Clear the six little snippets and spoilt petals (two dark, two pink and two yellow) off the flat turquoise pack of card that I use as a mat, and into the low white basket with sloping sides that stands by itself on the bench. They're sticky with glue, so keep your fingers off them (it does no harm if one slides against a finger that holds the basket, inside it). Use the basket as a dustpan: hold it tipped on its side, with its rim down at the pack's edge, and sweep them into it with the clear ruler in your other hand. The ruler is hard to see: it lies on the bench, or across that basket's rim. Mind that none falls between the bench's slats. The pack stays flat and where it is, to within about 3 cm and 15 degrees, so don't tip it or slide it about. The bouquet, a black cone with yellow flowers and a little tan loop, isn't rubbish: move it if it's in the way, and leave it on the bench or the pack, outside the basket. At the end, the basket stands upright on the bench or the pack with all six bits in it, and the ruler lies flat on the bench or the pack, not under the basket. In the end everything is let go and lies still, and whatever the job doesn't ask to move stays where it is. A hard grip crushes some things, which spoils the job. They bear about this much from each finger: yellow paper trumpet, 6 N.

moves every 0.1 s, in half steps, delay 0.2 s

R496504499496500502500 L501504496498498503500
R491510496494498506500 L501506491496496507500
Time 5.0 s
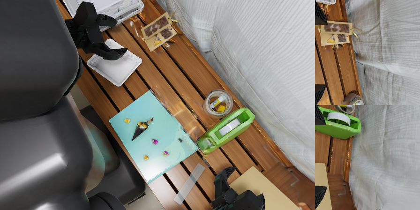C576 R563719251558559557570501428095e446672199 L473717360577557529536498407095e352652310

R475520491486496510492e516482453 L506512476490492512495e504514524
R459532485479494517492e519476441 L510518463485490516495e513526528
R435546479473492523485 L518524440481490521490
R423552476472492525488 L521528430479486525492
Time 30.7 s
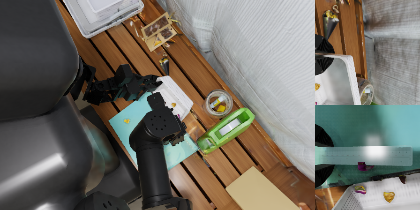C576 R510773285505600494589498546030e497676221 L500758337585543530536493407003e388678340

R496500499
R496500499
R496500499
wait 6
R489500498498502503490
R479500496497502505490 L498500496
R464500493495504508490
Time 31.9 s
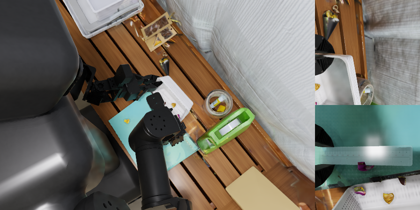C576 R509773285504600493589500546030e496676221 L500758337585543530536493407003e388678340

R452500490492506512490 L498498496
R449498493493506514490 L498498496
R454498494493506514490 L498498496
R467500495490506515490
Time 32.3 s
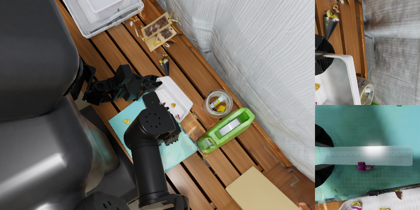C576 R501773284497599489590507543030e495676222 L500758336585543530536493407003e387678340

R473504497490506515490e490506520 L498498496
R488504497493506510490e486506510 L496498495
R486506493497504508490 L496498495
R487506491 L498498496
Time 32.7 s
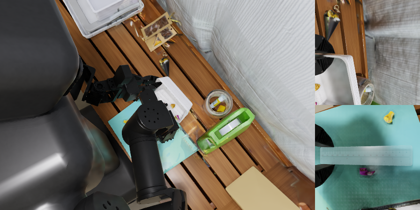C576 R494773283486598484590519539030e494677225 L500758336585543530536493407003e387678340

R487506491498500503490
R488504490 L498498499
R488504490
R486502488 L500500500
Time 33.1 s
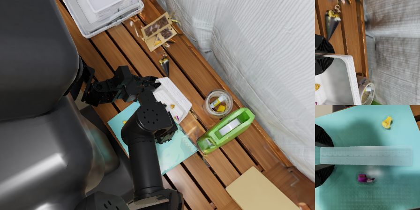C576 R491774282483597483590523538030e492678225 L499758335585543530536493407003e387678340

R488500490
R489500491499500497490e479506489
R491502492501500496490e477506487 L502502501
R489504495
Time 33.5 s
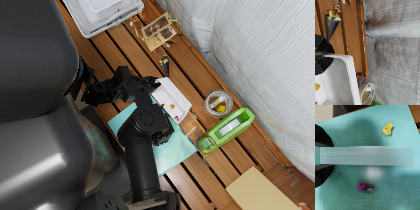C576 R488774280483597483590523538030e490678224 L499758335585543530536493407003e387678340

hold
R506500502
R506500502
R506500502
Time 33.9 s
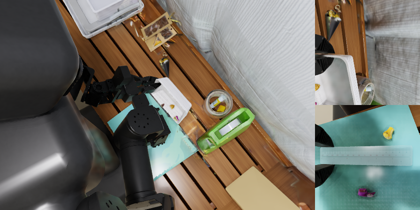C576 R486774279484597483590522538030e488679223 L499758335585543530536493407003e387678340

R504500501
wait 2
R507492500
R512484500502500497490
R519482503504498493490
R521486501505496492490
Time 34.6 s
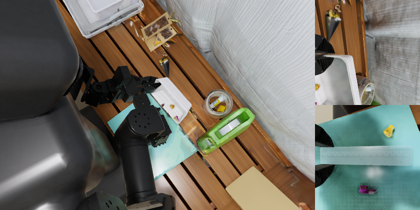C576 R488773279485597483590521537030e488679222 L499758335585543530536493407003e387678340

R542490501506494487490
R557494501505494484490
R560496503505494484490e497498486
R556498506506494487490e493500486
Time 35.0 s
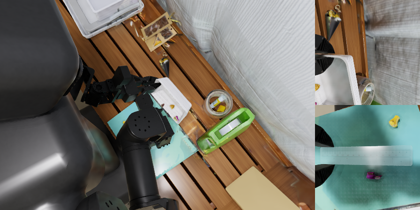C576 R495771280493599486591512540030e490678220 L499758335585543530536493407003e387678340

R543508497504496491490
R543512497502498489490
R530514498500498493490
R519514500
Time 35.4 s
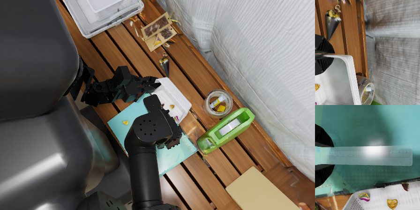C576 R506771281503600491590502544030e491677218 L499758335585543530536493407003e387678340

R512514503
R511514502
R506512502
R505510503498500499490
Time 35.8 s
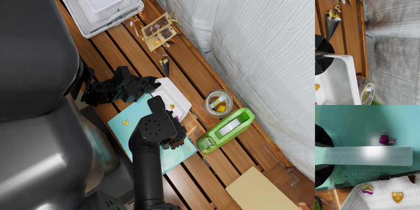C576 R510774281505599491589500545030e491677219 L499758335585543530536493407003e387678340

R506506506
R509504508
R512502510
R514500512
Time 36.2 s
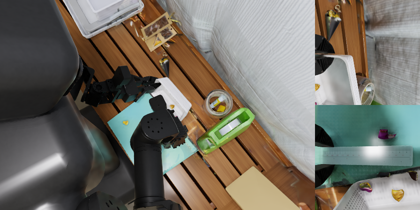C576 R512775282506599490589499545030e491678221 L499758335585543530536493407003e387678340

R514500512
R512502510501500498490
R514500512
R518498512
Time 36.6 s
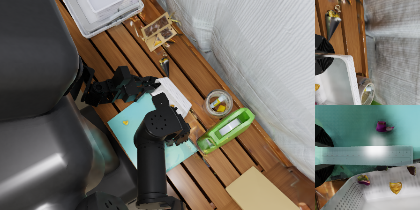C576 R514776284506599490589499545030e492678223 L499758335585543530536493407003e387678340

R518498512503500499490
R508500505
hold
hold
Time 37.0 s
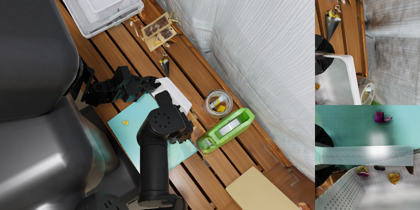C576 R517775286507599491589498545030e492677224 L499758335585543530536493407003e387678340

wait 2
R496496495
R491490492
R480484487503500502490 L505500503
R469480482 L510500507
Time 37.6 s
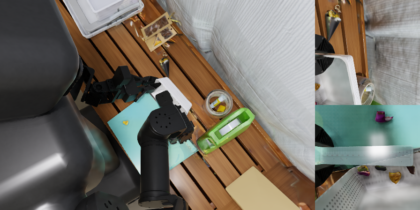C576 R517774286507599491589498545030e493677222 L499758335585543530536493407003e387678340

R465478480501496503490 L512500510
R462478485501492503490 L514498512
R453478484496486507490 L512490515498498503498
R446476484492480509490 L512482518497498505498
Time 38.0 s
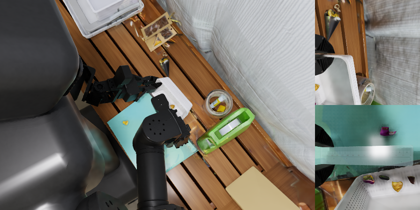C576 R512770282506600493588499547030e493676217 L500758336585544529536493407003e387678341

R447480489492478509490 L508478517
R449486491493478507490 L506478516
R444496487495480508490 L500482512
R440502485495482508490 L494484513
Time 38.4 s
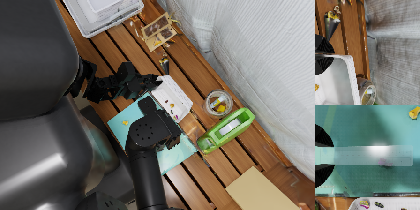C576 R503767279501599487582506557030e495675215 L500757337583548528536493407003e386677343

R438508481493482507490 L490486512498498496498
R434510481494482506490 L492484512
R438512486496486507490 L499484509
R442514486496488507490 L503486507502498494498
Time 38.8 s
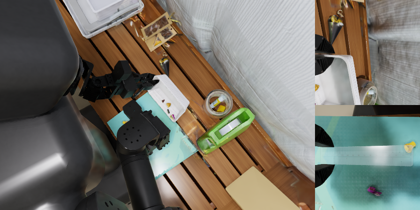C576 R492767276499599483574512566030e494675214 L496757338583548528536492407003e384676344

R463514490497492505490 L506486506503498492498
R477514492496494502490 L503490502504498491498
R489516498 L506490502503498492498
R493516500 L506492502
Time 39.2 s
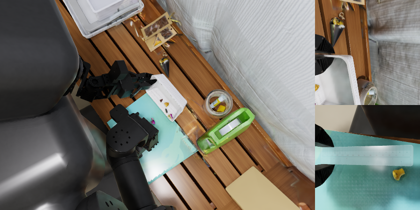C576 R484770273497598480569517571030e492676214 L495757338584546529536493407003e383676344

R495516497 L509490504
R496516499498502499490 L509490504
R496514499 L509490504
R496506499 L508490503
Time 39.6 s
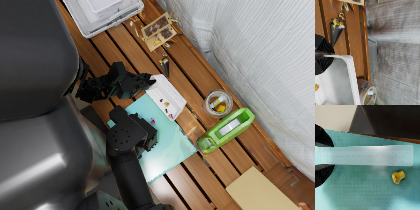C576 R483773273497598479568517571030e491677215 L494757338584545530536493407003e383676343

L508492503
L507494504
L505494503
hold
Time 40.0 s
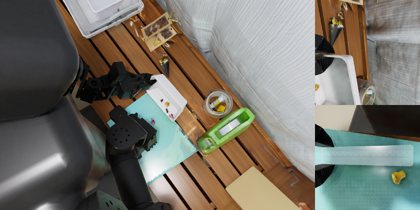C576 R483774273498598479569517571030e490677216 L495756338585544530537492407003e383676343

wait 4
L498502499
L497502498501500498498
L495504497
L496508495
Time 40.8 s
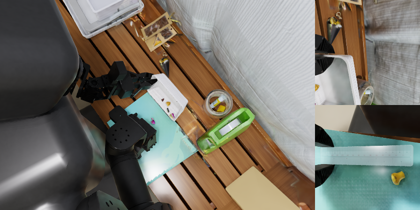C576 R483774273497598479569517571030e490677216 L495756338585544530537492407003e383676343

L497510493
L499512494
L501510496
L501510496
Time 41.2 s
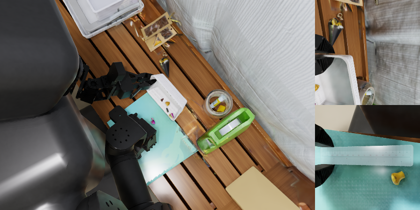C576 R483774273497598479569517571030e490677216 L495757338585543530537493407003e384677342

L498508496
L496506495
L496506495
L496506495
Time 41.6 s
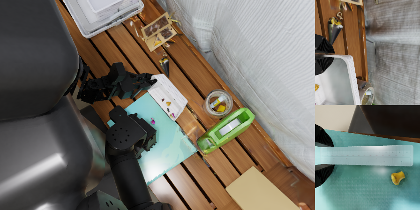C576 R483774273497598479569517571030e490677216 L495757338585542530537492407003e384677341

L496506495
L496506495
L496506495
L498506496
L498506496
L497506498
L497506498
L497506498
L497504498
L497504498
L497504498
L497504498
R504500505 L497504498
R509502508500502500490 L497504498
R517502514501506498490 L497504498
R527502517501508496490 L496504499
R532502524502508497490 L496504499
R537502524503510495490 L497504498
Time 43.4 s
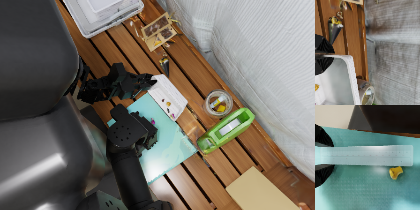C576 R484774275497598479570517569030e490678218 L496758338585542530537492407003e385677341

R546502528505510492490 L497504498
R550502530508510488490 L496504499
R556502532509512487490 L496504499
R559502531512512486490 L497504498
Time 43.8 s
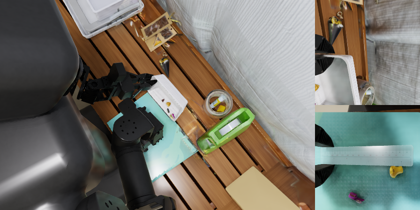C576 R490775280500598483575512565030e490678221 L496758338585542530537492407003e385677341

R560502529509510487490 L497504498
R556504524507508490490 L497504498
R551502524504508493490 L496504499
R552500519502508494490 L496504499
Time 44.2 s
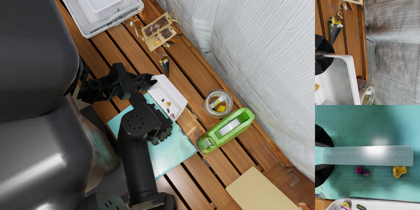C576 R501775287508599489580501560030e490678223 L496758338585542530537492407003e385677341

R545500520502506497490 L497504498
R540500516 L497504498
R534500510502504501490 L496504499
R527500510 L496504499
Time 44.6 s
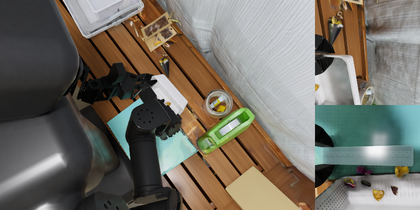C576 R509775291510599490582497557030e491678227 L496758338585542530537492407003e385677341

R517500504 L497504498
R509500501 L497504498
R507500500 L496504499
R507500500 L496504499
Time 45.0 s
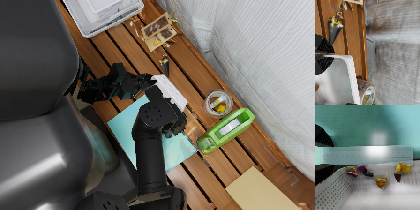C576 R512775292509599491583498556030e493678228 L496758338585542530537492407003e385677341

R506500499 L497504498
R506500499 L497504498
L496504499
L496504499
L497504498
L497504498
L496504499
L496504499
L497504498
L497504498
R493500496 L497504501
R486498488498502503490 L499504502
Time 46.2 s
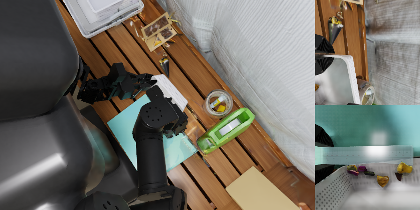C576 R513775292509599491583497555030e493677227 L496758338585542530537492407003e385677341

R473492475 L506504506
R465488465499502504490 L511502512
R456488450501506506490 L513500513
R456486443502510504490 L512494515501498503498
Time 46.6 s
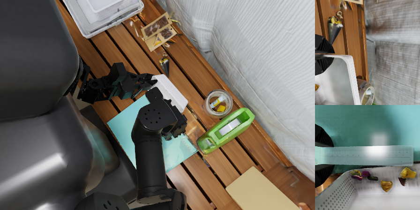C576 R510774287507599490584499554030e492677223 L496758338585543530536492407003e385677341

R464488427503516502490 L512488515497498505498
R474490419503520502490 L513482516493498507498
R484492411502526504490 L515480517486500515498
R488492416503528502490 L518478516480498520498
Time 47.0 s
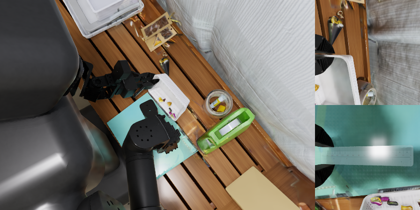C576 R505772273505599491589499545030e488676211 L497758339582549528537491408003e384676345

R491494425502530501490 L521478516477498524498
R488496435501530503490 L522478514477500524498
R487496458502530501490e447500475 L520476513479500522498
R484498473502532501490e441506492 L517474511479498522498
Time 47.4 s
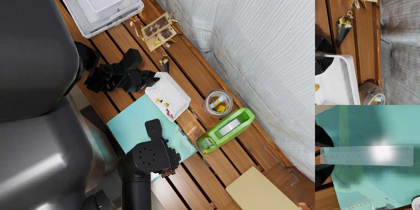C576 R504771259503600491596500528030e483674200 L497759340571567519540484410003e383674352

R474500492501536503490 L509476504479498522498e518500516
R479500499499540502490 L508478503481498521498e520504510
R481502504500540500490 L502486497481496521498
R480504501499540502490e433514537 L503488495482496520498
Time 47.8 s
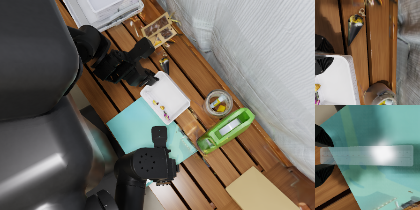C576 R501770254501600491600500504030e473675199 L495758338555583506543477413003e386672357

R476506504499540502490e430514545 L499496494482498520498
R475508502498542503490 L498504496482498520498
R481506504499540502490 L491512492480496523498
R484506506499538502490 L487516487479496525498
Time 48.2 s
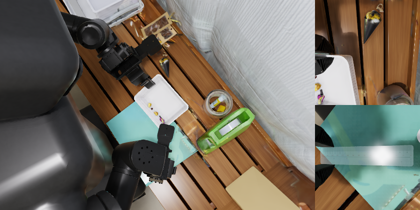C576 R498771256498600491597499476030e462678207 L491759333539592492548473416003e391674358

R481506504499536502490 L484520485479496525498
R485506505499532502490e454500551 L479522484478496526498
R486508503501524503490 L477524480478496526498
R486508503501520503490 L479524481482498524498
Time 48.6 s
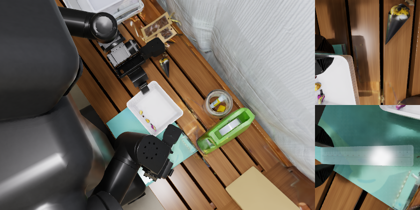C576 R496772257496600491587499450030e453679217 L483765326518595474555469422003e399675358

R493508500499512502490 L486516488486498517498
R494506501 L493510493492498512498
R498508499 L502508501
R497508501 L509506501
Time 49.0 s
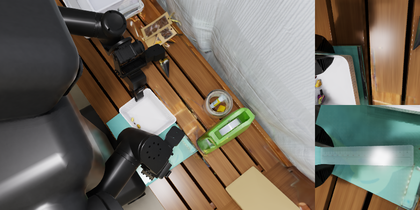C576 R494773257494599491582500443030e450679222 L477769322504593463560469426003e405676357

R499508502 L511508505
R501508503 L511510505
R499506502 L511508505
R499504502 L512508508
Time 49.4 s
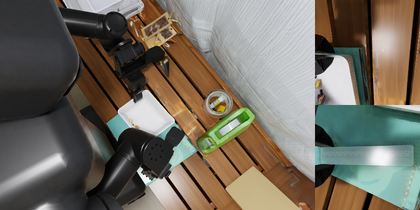C576 R494775257494599491582500443030e450679222 L477771321503593463560468426003e406677357

L511506509
L508504510
L508504510
L508504510
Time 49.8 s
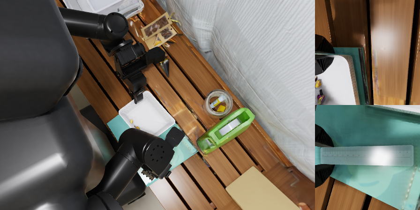C576 R494776257494599491582500443030e450679222 L478771321504592462560467427003e407677357

L508504510
L508504510
L508504510
L508504510
L507504512
L507504512
L508504510
L508504510
L507504512
R500500500500500500514 L507504512503498499514
L508504510503498499508
L508502510503498499505
R500500500500500500495 L511498505
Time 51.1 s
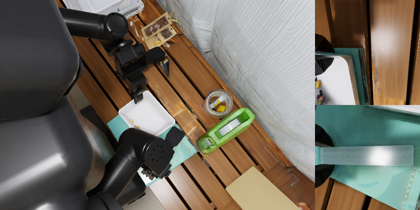C576 R494776258494599491582500442034e450679222 L477771321503593462560468427007e407677357

R500500500500500500492 L508498503
R500500500500500500493 L504498501
hold
hold
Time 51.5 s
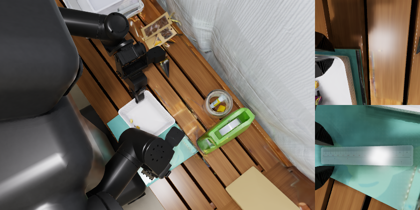C576 R494776258494599491582500442035e450679222 L478772322504593463560468427009e407677357

hold
hold
R500500500500500500510 L499500502500500500513
R500500500500500500510 L499500502500500500513
R500498500500500500510 L499498502500500500512
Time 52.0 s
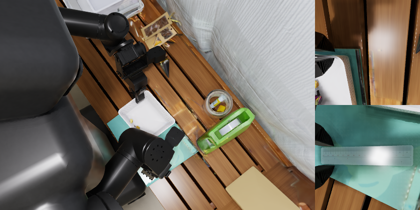C576 R494776258494599491582500442035e450679222 L478771322504593463560468427010e407677357

R500494500500500500505 L499496502501500498506
R502484501 L495486504
R502474504 L490478505503498499500
R503468509 L490470508502498497500
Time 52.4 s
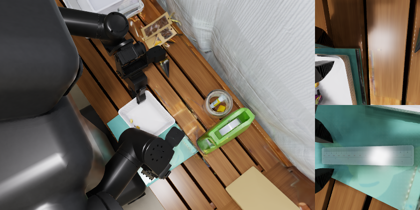C576 R494774257494599491582500442045e450679222 L478770322504593464560468427023e405677357

R502466511504496501500 L487468506502498497500
R500480507 L491480506
R498494503 L496494499
R496500499
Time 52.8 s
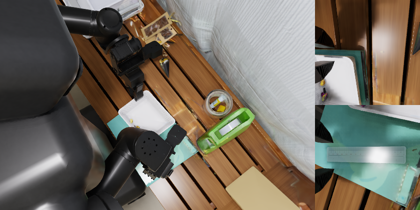C576 R496769259494600493583501444045e449679222 L476765324506594465561469427024e401676358

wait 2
R502494501503500499500 L498494503
R503488502506500499500 L499488504
R511480502509500494505 L499478509501500498505
R515474503513500492505 L498472511500500500505
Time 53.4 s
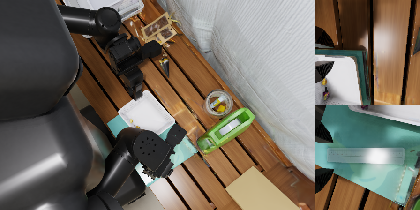C576 R496768259495600494583501444045e448679221 L476764324506594465561469427024e400675359

R516470501514502490508 L497468512500500500508
R517470499514502490506 L500468512500500500506
R513476499510502492505 L497476508500500500505
R508482498508502495500 L498482506
